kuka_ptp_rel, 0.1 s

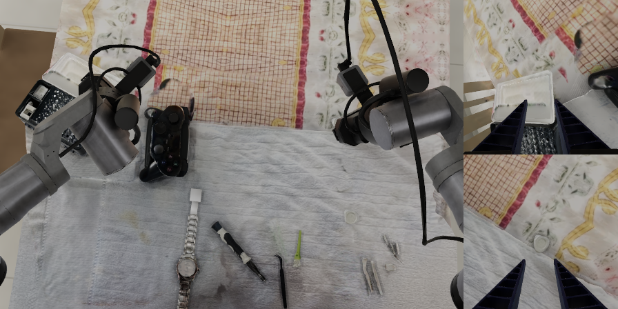R joints -67 -44 61 -57 -78 55 -98, 545 -203 59, 33 22 -92, 56 -83 0, 43. L joints -52 46 -52 -78 28 62 78, 558 272 67, 58 15 -80, -49 -72 -49, 41. Camera 147 -8 1104, 29 3 -96, 10 -100 0

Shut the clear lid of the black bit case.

R: GRIP(43.6)
L: PTP_REL {A1 0.30, A2 -0.10, A3 -0.83, A4 -0.93, A5 -2.59, A6 0.76, A7 -0.97}
L: GRIP(41.6)
